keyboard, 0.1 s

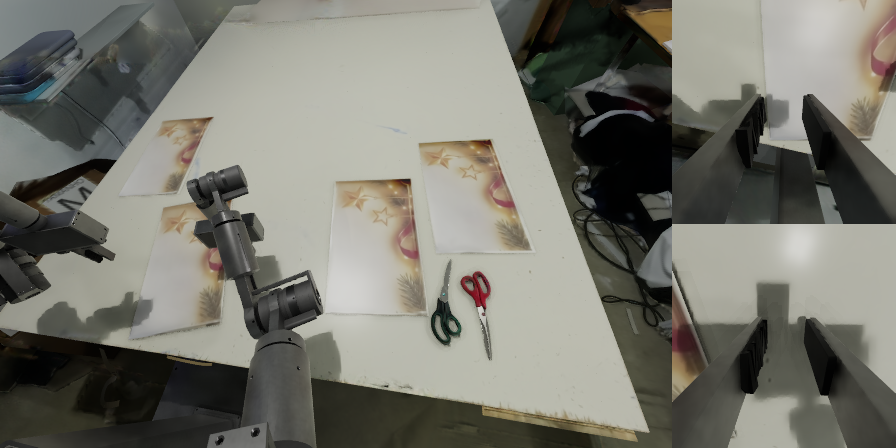R -375 737 379, 0 100 -3, 99 1 10, 27. L -695 572 303, 0 100 0, 99 0 13, 27. Camera 776, -10 84 53, 99 12 0

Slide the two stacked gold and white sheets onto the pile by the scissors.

R> a25 s9 i1 x1 L> x1
